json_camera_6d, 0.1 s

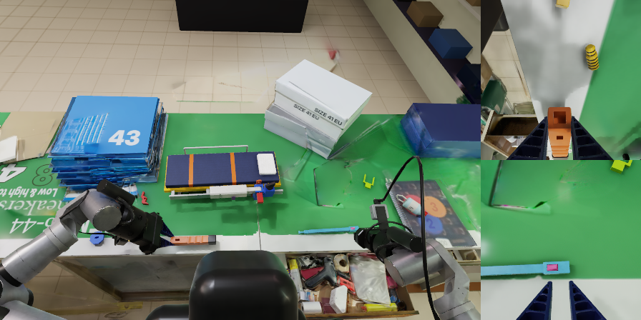R 403 230 914, -2 -7 100, 100 -4 1, 18. L -223 261 898, 43 51 74, -6 -80 59, 23. Camera 922, 4 -59 -81
{"right": {"position": [0.403, 0.230, 0.914], "rotation": [-0.043, -0.997, -0.072, 0.999, -0.044, 0.015], "gripper": 0.018}, "left": {"position": [-0.223, 0.261, 0.898], "rotation": [-0.900, 0.301, 0.315, -0.062, -0.804, 0.592], "gripper": 0.023}}

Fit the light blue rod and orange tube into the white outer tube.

{"right": {"position": [0.404, 0.240, 0.911], "rotation": [-0.103, -0.934, -0.342, 0.995, -0.102, -0.019], "gripper": 0.017}, "left": {"position": [-0.218, 0.224, 0.865], "rotation": [-0.909, 0.298, 0.293, -0.095, -0.829, 0.551], "gripper": 0.000}}
